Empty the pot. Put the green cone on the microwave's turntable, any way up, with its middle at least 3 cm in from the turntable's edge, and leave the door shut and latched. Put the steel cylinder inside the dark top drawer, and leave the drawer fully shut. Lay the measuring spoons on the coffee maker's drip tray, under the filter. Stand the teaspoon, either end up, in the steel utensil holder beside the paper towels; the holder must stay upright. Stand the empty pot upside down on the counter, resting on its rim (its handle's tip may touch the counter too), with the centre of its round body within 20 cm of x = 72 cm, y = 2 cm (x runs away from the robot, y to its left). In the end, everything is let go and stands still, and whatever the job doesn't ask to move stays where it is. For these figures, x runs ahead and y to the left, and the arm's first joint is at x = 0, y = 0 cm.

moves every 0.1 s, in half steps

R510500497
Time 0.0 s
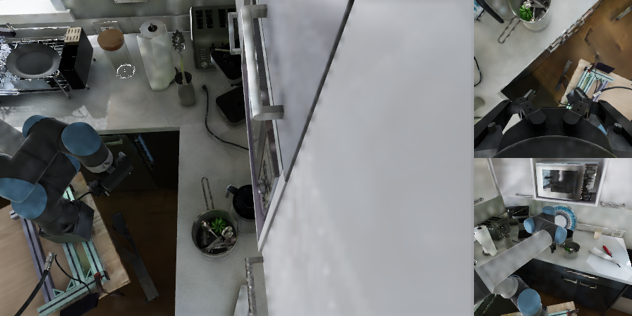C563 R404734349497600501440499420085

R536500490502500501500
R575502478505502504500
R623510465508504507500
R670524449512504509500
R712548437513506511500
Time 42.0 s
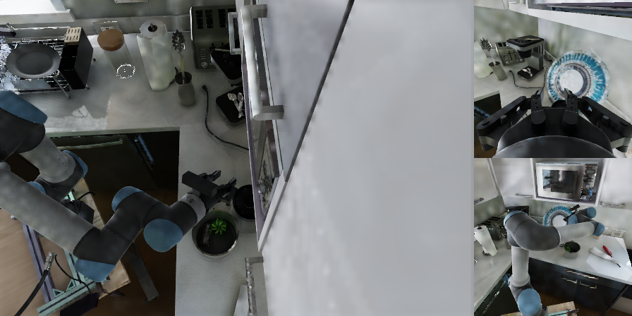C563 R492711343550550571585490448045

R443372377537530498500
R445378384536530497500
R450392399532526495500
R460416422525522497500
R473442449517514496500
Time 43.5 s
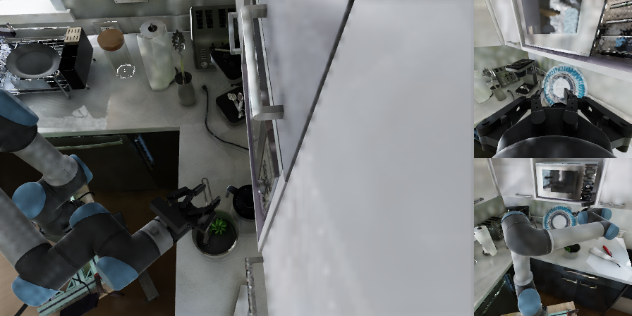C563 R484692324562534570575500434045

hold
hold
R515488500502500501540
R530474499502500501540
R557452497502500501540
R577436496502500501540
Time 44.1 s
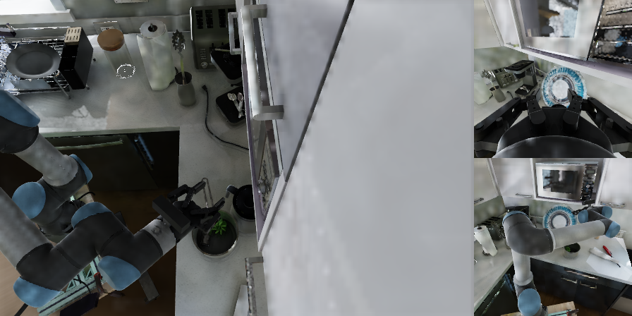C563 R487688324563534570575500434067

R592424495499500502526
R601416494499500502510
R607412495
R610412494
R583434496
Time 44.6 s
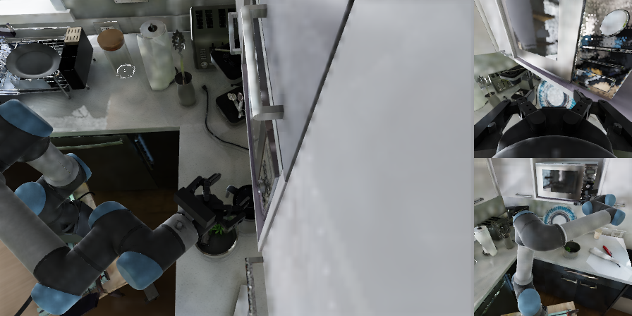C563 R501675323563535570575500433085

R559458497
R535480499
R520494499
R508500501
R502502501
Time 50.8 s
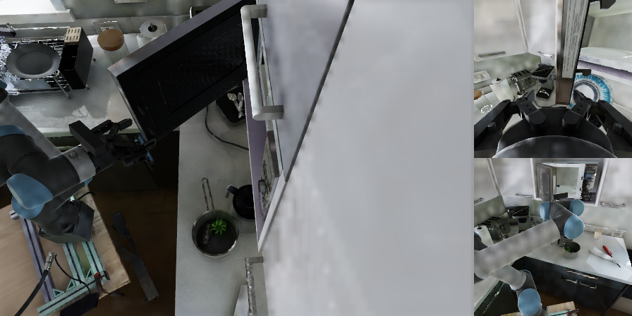C563 R439672362562535570575500434085

R451524532
R474514516
R489508506
R496504500
hold
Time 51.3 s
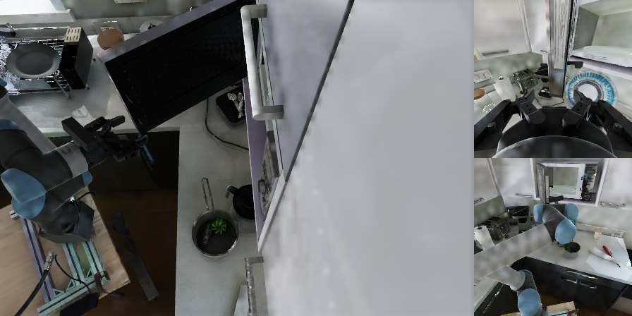C563 R435674365562535570575500434085

hold
hold
hold
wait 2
R506508496498498499500
R520528482492494503500
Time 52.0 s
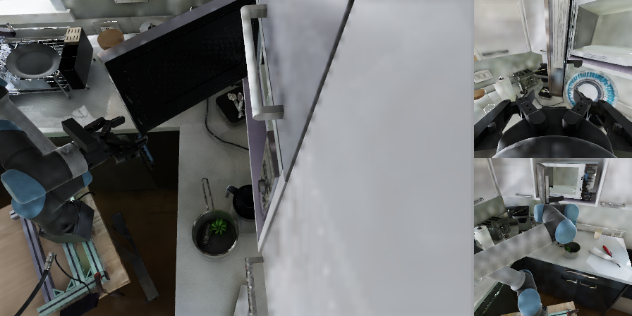C563 R435675364562535570575500434085

R539558460483488511500
R564598435471482519500
R590642408458474524500
R614688386448466529500
R595656406456472524500
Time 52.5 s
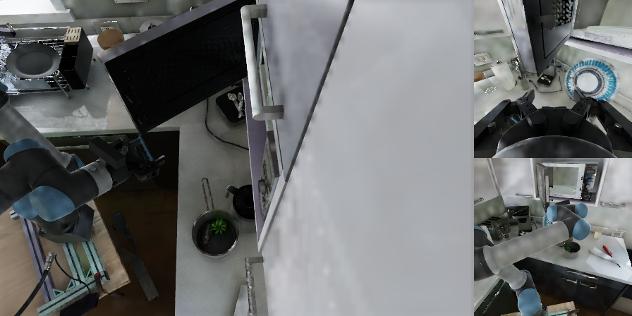C563 R445691354551551569581499442085

R607688396451468526500
R617720387446464528500
R596680409455470521500
R607716398450466523500
R613740394445462526500
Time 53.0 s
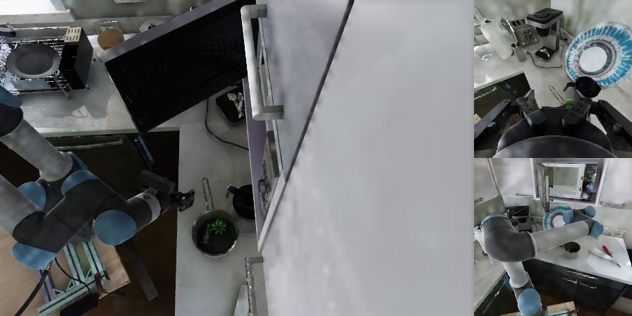C563 R460720338531573560590497457085

R590696417456470519500
R596718413453468520500
R592724418453468520500
R591726422453468520500
R581708431457470517500
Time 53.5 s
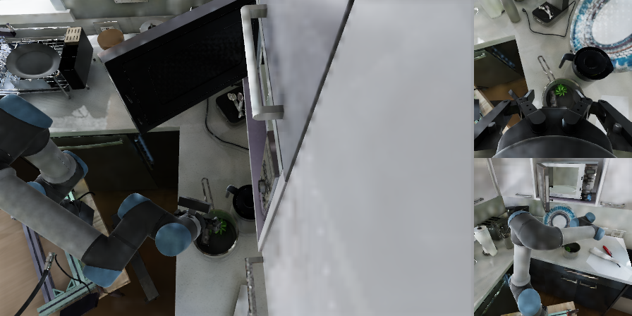C563 R474754325513589544596500473085

R563664449466476515500
R543610467477484508500
R526564482487490506500
R516532491493494502500
R510514495
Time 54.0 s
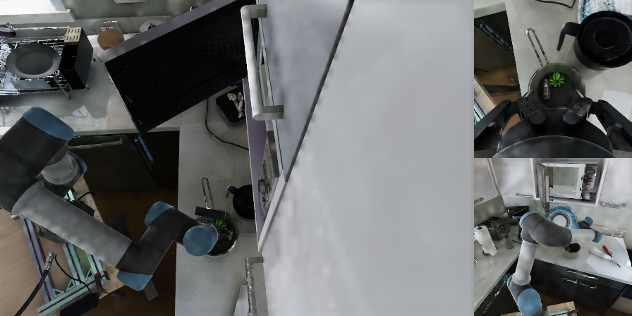C563 R479771320504594534598502481085

R507506498
R506502500
R506500500
R504500501
hold
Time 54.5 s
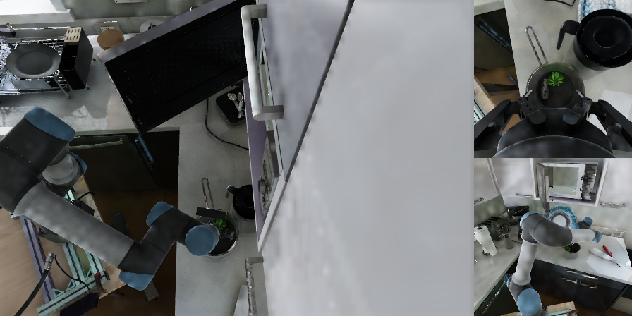C563 R480771320505594534598502482085

hold
hold
hold
R500498500500502500481
R500498500500502500481
R500498500500500500481
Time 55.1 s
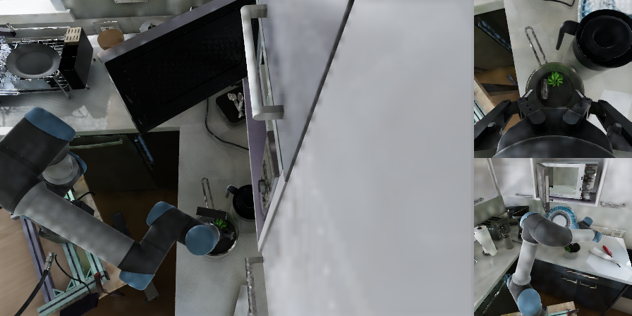C563 R480771320505594533598502481077

hold
hold
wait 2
R501512503501506503500
R508544514506518507500
R515588527512536513500
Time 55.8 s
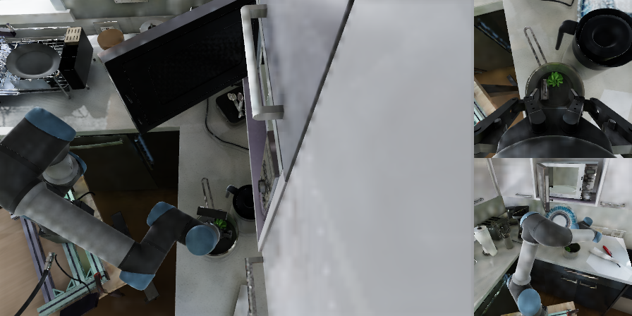C563 R481772320505594534598503479066

R519632544516552519500
R519660557521562523500
R515664562522564526500
R509640555519554523500
R502600539513538516500
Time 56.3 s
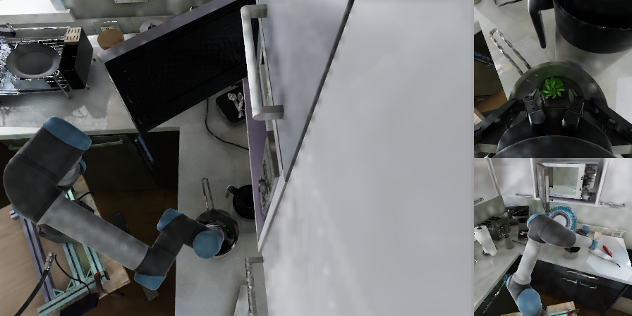C563 R484792327506591541587516453066

R499564525508524512500
R497538514504512506500
R497522507503506503500
R498514506
R499510504
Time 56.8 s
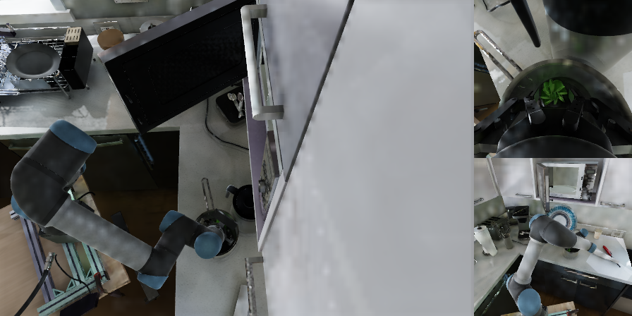C563 R484798330506590543583519447066

R497508503
R497506501
hold
hold
hold
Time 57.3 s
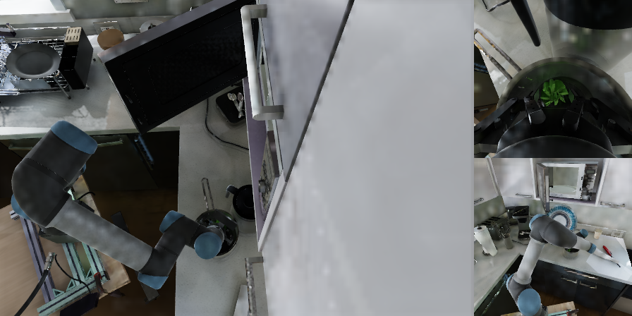C563 R483799330506590544582520447066

hold
hold
R500498500500500500460
R500498500500500500460
R500496500500500500460
hold
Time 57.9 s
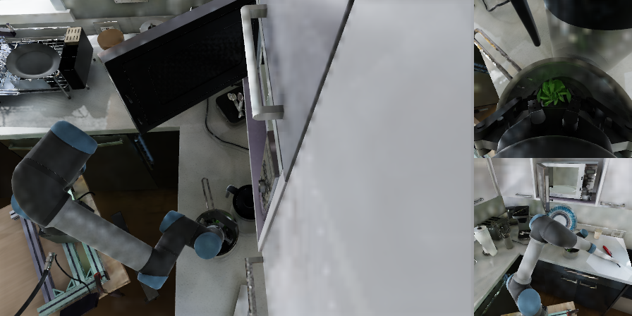C563 R483799330506590544582520447056

R500498500500500500460
R500498500500500500460
R500474489500500500460
R498450478
R496410462
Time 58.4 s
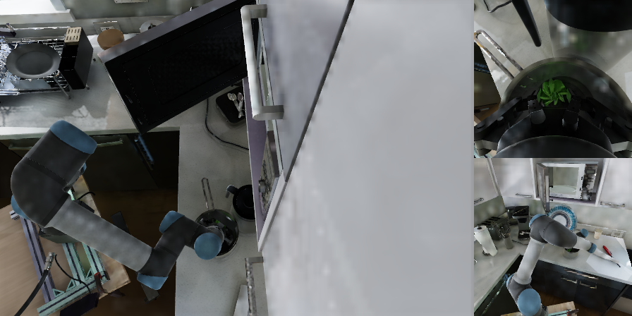C563 R483797329506590544582521447056

R495376447
R495350442
R495334442
R496366455
R497360464
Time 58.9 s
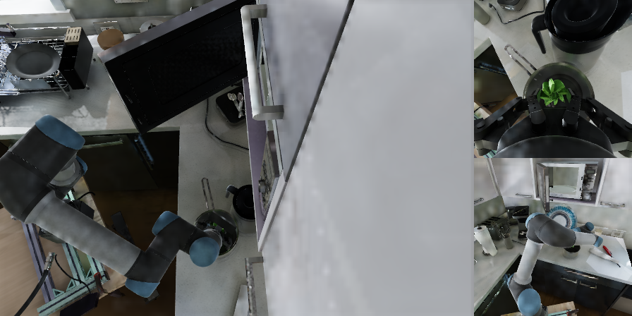C563 R482778322505590544582521447056

R498354473
R498382482
R501412487
R500444494
R500468496
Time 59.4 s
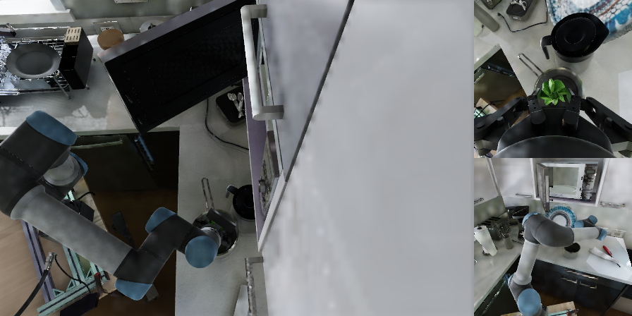C563 R482763320505590544582521447056

R501480496
R501486496
R501490496
R501494498
hold
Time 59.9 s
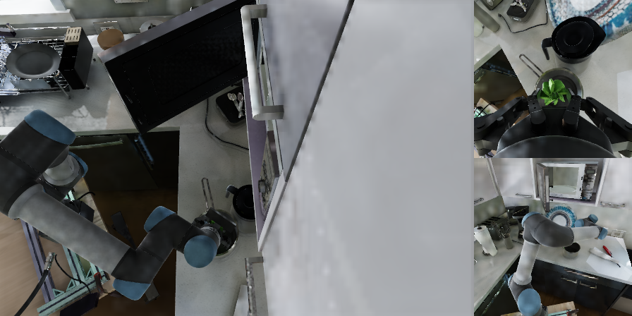C563 R482761319506590544582520447056

hold
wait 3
R504496500498502499490
R515480500498508493490
R530452499499520487490
R547414501499532476490
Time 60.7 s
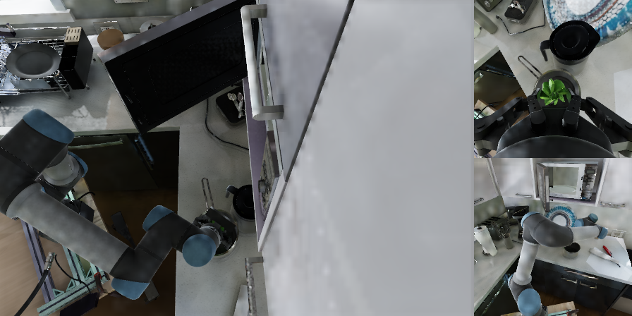C563 R484759319510590543581518444056

R563372503501542466490
R572330509505552455490
R574290514510558446490
R566252524516560437490
R546300520515546450490
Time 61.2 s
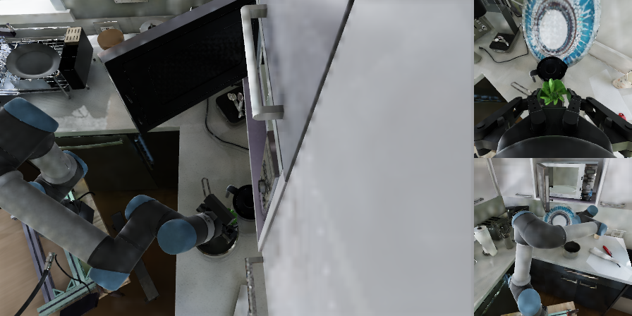C563 R494733320542583538566502424056

R533278530520544448490
R516260543524540445490
R497230557530538439490
R491282550525528452490
R472274560529522449490
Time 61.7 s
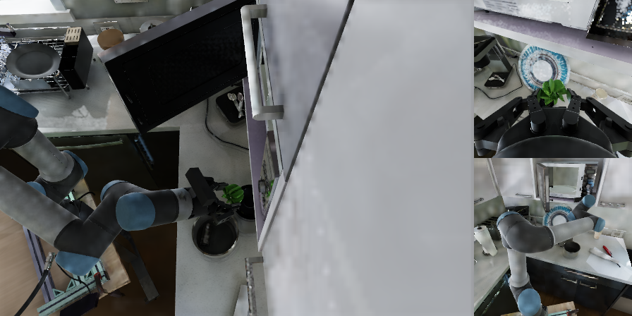C563 R497697326570562535548495412056

R455274571530516450490
R438270581533512449490
R425276587532508450490
R421300587529504458490
R425338576525500465490
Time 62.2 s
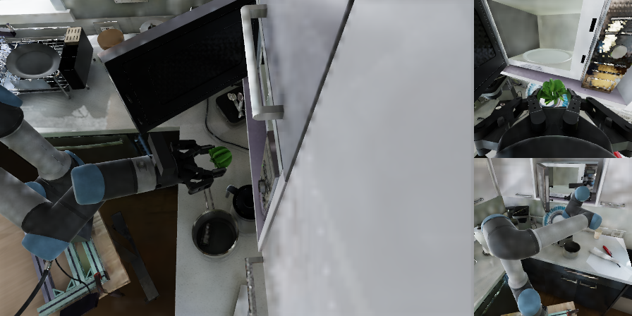C563 R489664337585536537541498409056

R440384560518498475490
R459428540513498484490
R476460523507498492490
R487482512
R496494505
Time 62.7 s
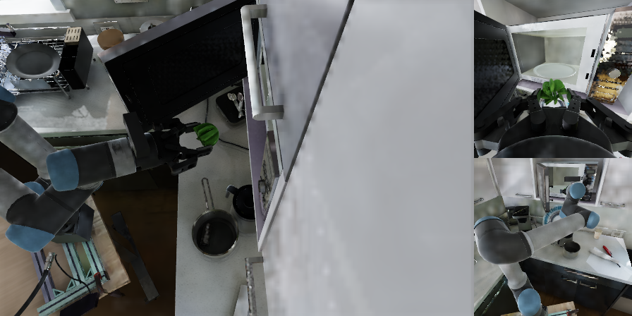C563 R483652343588526540541500409056

hold
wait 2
R514500503
R550496509
R604494519
R663494540497500501490
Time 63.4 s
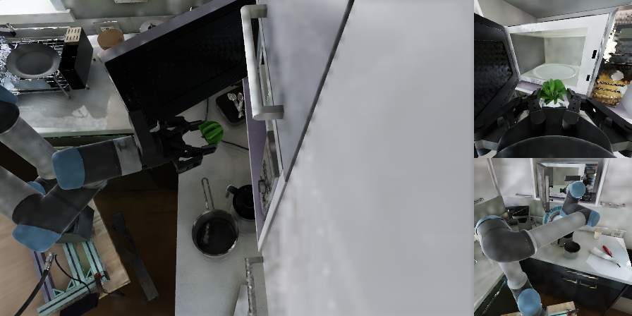C563 R487651344588526540541500409056

R716500568
R753514599
R706516589
R709530612
R697542629
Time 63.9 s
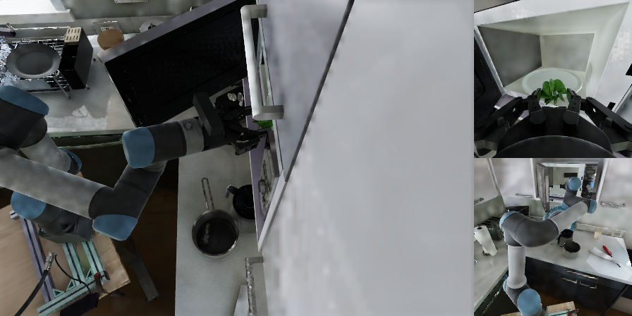C563 R519652356588527540541500409056

R682550634503500499490
R648546620
R601536587
R562524556
R533516530
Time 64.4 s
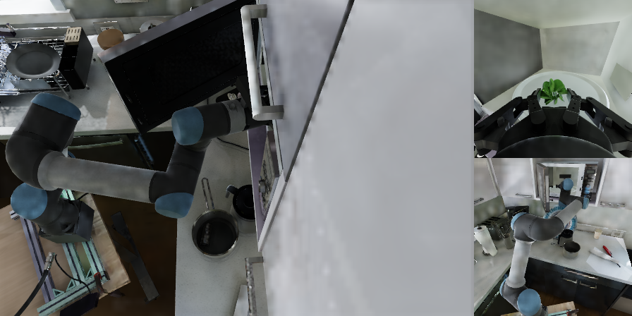C563 R539657371588526540541500409056

R518510515
R510508508
R507506505
R506504502
R504502501
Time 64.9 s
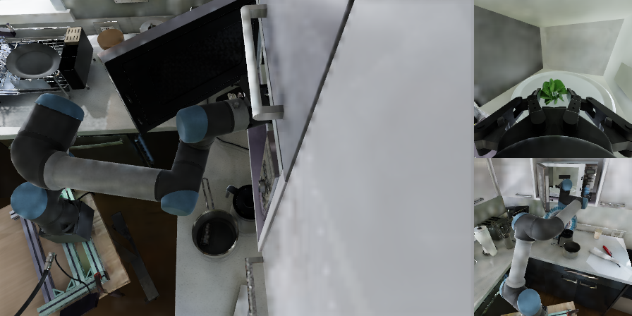C563 R540658372588526540541501409056

hold
hold
hold
hold
R498500499500500500517
R498500499500500500517
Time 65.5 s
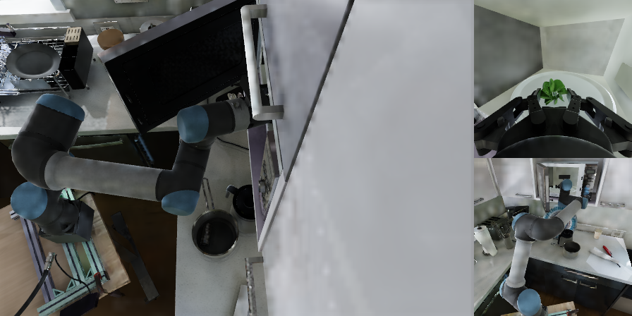C563 R541659373588526540541500409056

R498500499500500500517
R498500499500500500517
R498500499500500500514
hold
hold
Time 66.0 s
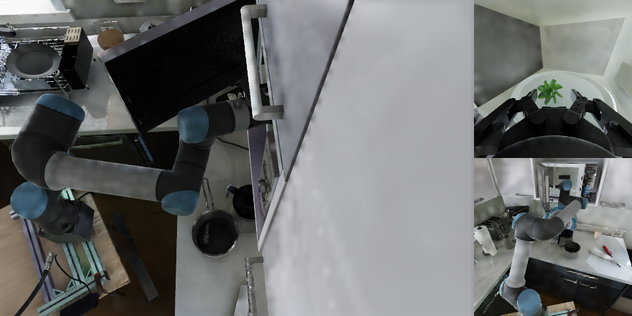C563 R541659373588526540541501409073

R498496499
R498496499
R498496499
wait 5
R489496489
R458484460
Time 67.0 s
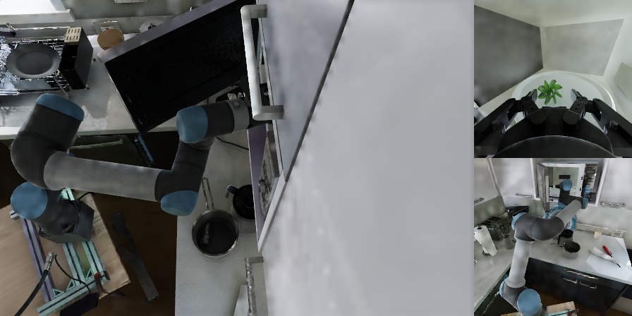C563 R540658372588526540541500409073

R409470419497500501500
R353458382
R300454359
R329464388
R302472392
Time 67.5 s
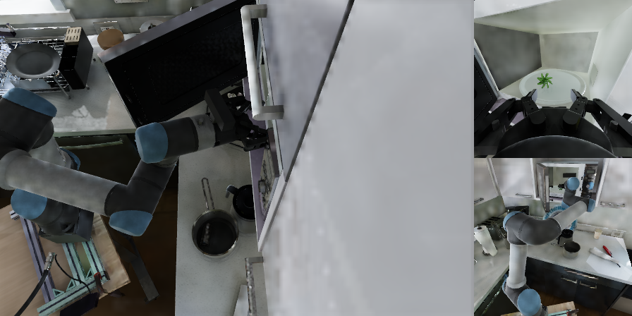C563 R519652356588527540541499409073

R288484406
R274496418
R287506436503500499500
R327512458
R385512476
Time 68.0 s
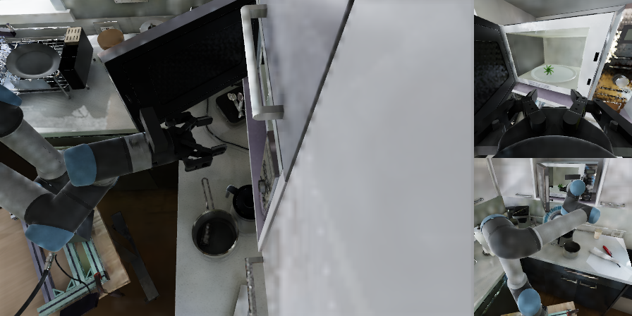C563 R489651344588526540541500409073

R432510488
R466508493
R484506496
R494504498
R498504499
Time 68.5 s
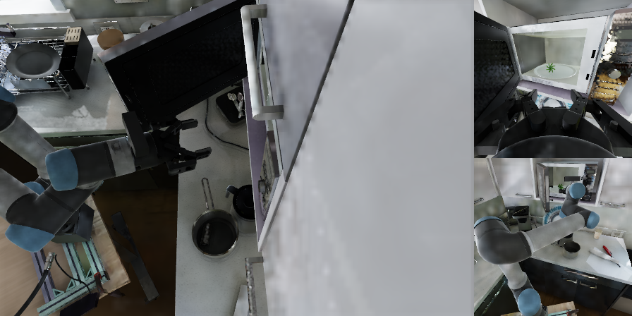C563 R482651343588526540541500409073

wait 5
R493506495499502502500
R469522481496504505500
R430548464493506508500
R387582449490508513500
R347616440489510517500
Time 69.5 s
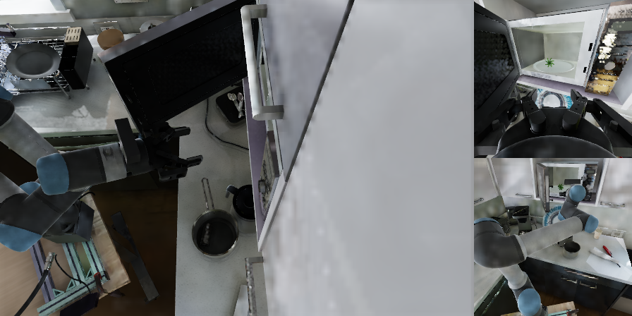C563 R475657339588530537539499408073

R318650444490510520500
R303680455490510520500
R346646472494508515500
R351658487495508513500
R363664498498508510500
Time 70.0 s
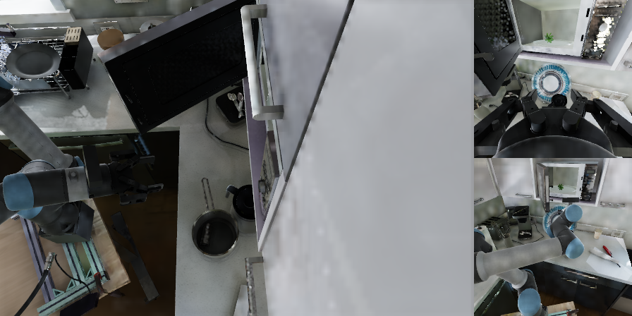C563 R450680333586539532535499406073

R371672505499508508500
R387662509502508507500
R415632509502506505500
R445590509
R470554505
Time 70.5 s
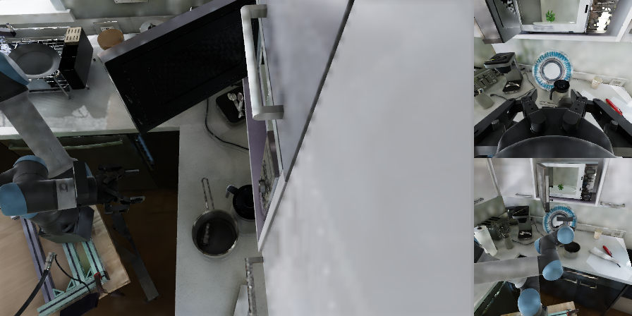C563 R434701334586543529532500405073

R484528502
R493512502
R497504501
hold
hold
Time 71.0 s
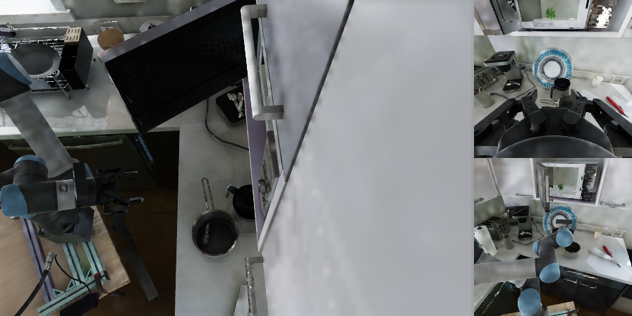C563 R433703334586543529531501405073

hold
R491482518498504499460
R482466536498508499460
R467438567498514499460
R455418592499520497490
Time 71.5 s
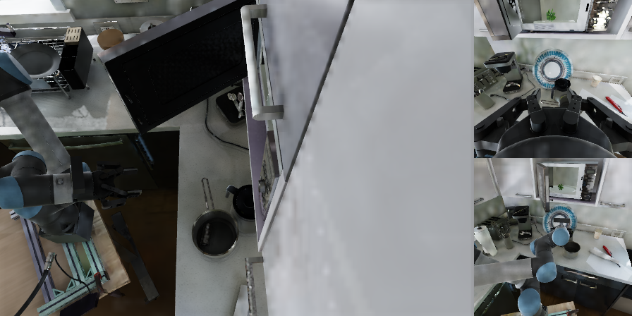C563 R431700338587543526529500404050

R446400610501522498474
R440388620499526497490
R452410595499520497500
R449406598499520497500
R447402602499520497500
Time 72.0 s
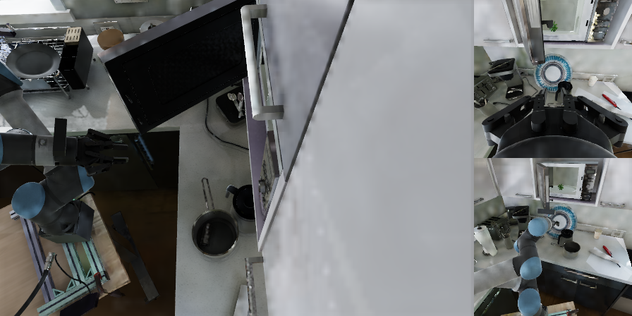C563 R423687354589543516518500402032

R457388610499522497500
R466374615499524497500
R510368601499520497500
R553366585500516496500
R595370565502510494500
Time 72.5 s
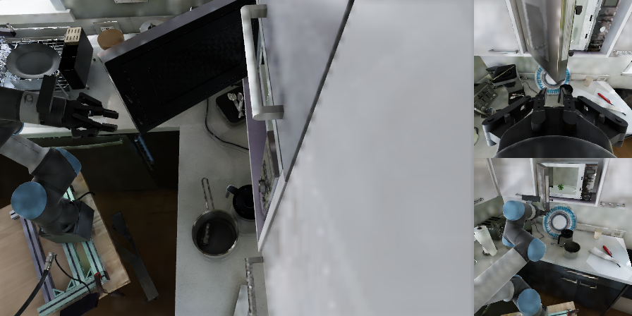C563 R421670369590543506507499400032

R625376553501506496500
R605408539
R578438526
R545464516
R525480508
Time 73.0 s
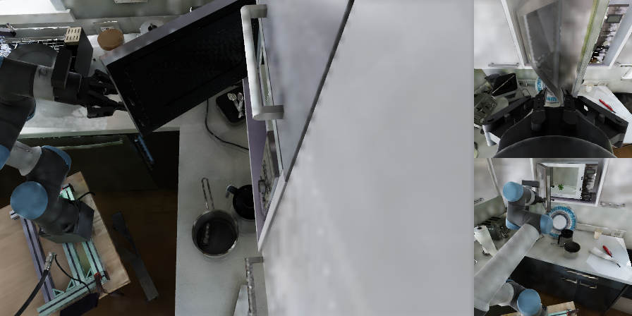C563 R435658374590542505505500400032

R511488504
R506492502
hold
hold
R496502499
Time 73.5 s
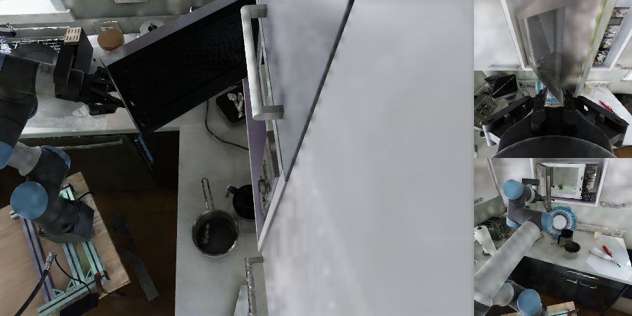C563 R436656375591542505505500400032

R496504499
R496504499
R496504499
R498504499
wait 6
R517496496
R563484482501500498500
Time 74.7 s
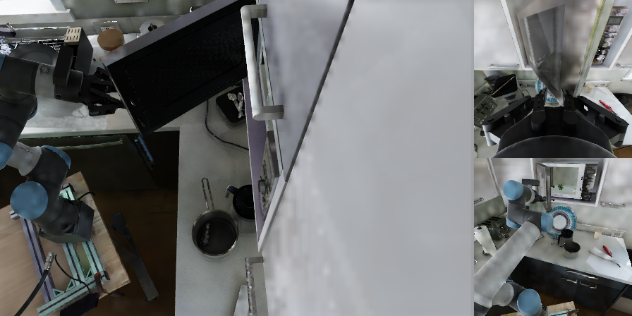C563 R436657374591542505505500400032

R631472457501500496500
R706466424500500494500
R773470386501500492500
R729478399501500492500
R755494370501500492500
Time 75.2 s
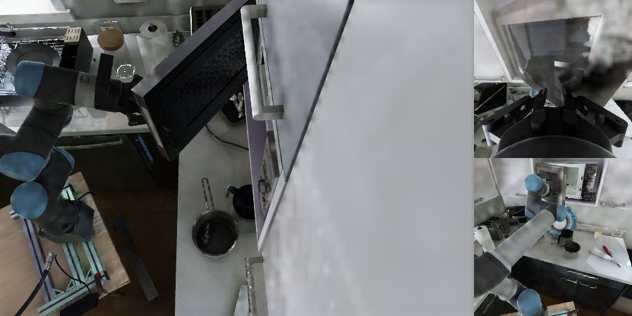C563 R465653364592540505505500400032

R686502399500500494500
R709518372501498492500
R717534351501498492500
R675530377500500494500
R664540373500500494500
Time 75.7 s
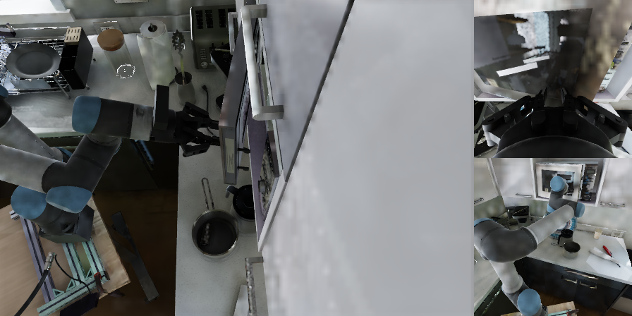C563 R495656345593536506506500400032

R627536395
R588526425
R556518451
R531510471
R517506483
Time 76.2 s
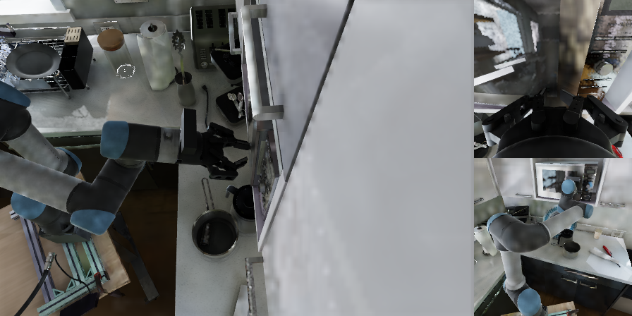C563 R508659335594535506506500400032

R511506487
R508506490
R506506491
R505504493
R504504495
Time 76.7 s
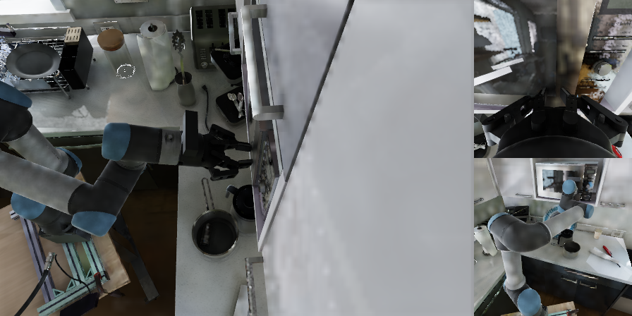C563 R509659334594534506506500400032

R504504495
R504504495
R504504495
R506504496
R506504496
R506504496
R508504497
R508504497
R508504497
R508504497
R508504497
R508504497
R508504497
R508504497
R508504497
R508504497
R510502497
R509502499
R509502499
R507504498
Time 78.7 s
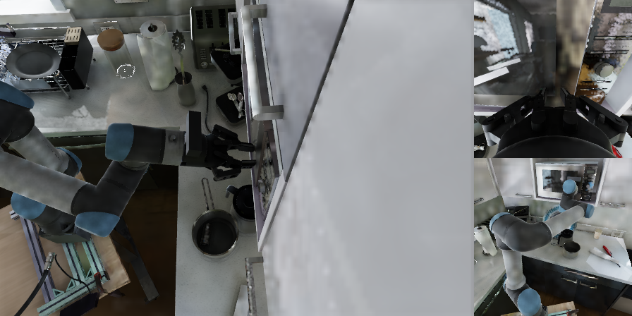C563 R510659334594534506506500400032

R507504498
R507504498
R507502498
R507502498
R509502499
R509502499
R509502499
R500500500
